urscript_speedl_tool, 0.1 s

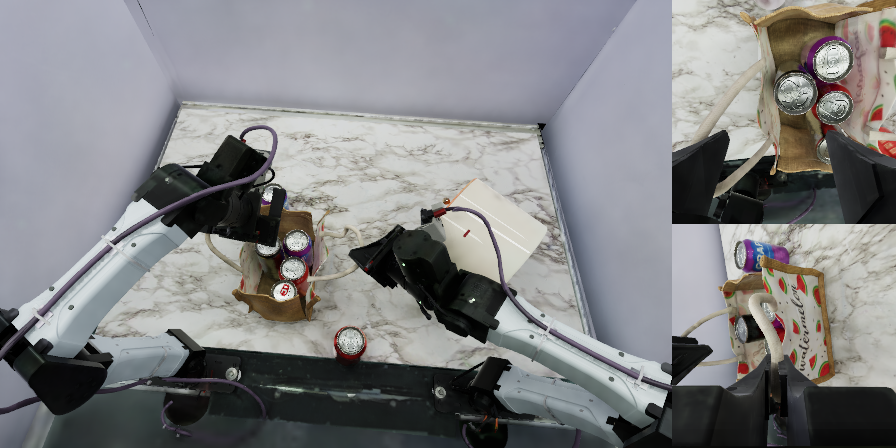R 55 652 295, -44 51 74, 61 77 -17, 9. L -154 630 329, 11 89 45, 98 -2 -21, 90. Camera 855, 1 88 48, 100 -2 0

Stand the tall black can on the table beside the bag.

speedl(in_tool([0.000, 0.000, 0.000, 0.00, 0.00, 0.00]), a=5) # right
rq_move(239) # right
speedl(in_tool([0.000, 0.000, 0.000, 0.00, 0.00, 0.00]), a=5) # left
rq_move(1) # left
